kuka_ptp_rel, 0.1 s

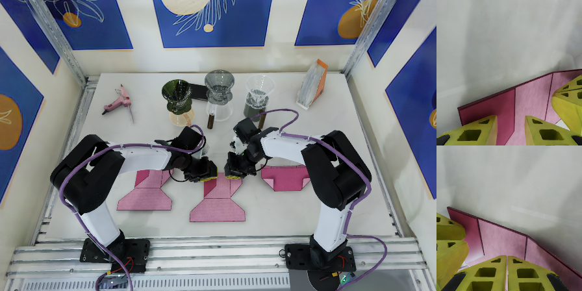R joints 35 108 62 -32 -29 35, 254 -32 21, -13 51 -85, 2 -85 -52, 0. L joints -36 102 50 -14 27 -45, 251 25 19, 3 -59 -81, 4 -81 59, 20. Camera -124 -14 851, 52 2 -86, 3 -100 -1

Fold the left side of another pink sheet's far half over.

R: PTP_REL {A1 -0.57, A2 -1.98, A3 2.53, A4 -5.38, A5 1.03, A6 -0.61}
L: PTP_REL {A1 -0.21, A2 -2.42, A3 1.60, A4 -3.88, A5 -0.13, A6 -0.10}
L: GRIP(16.3)
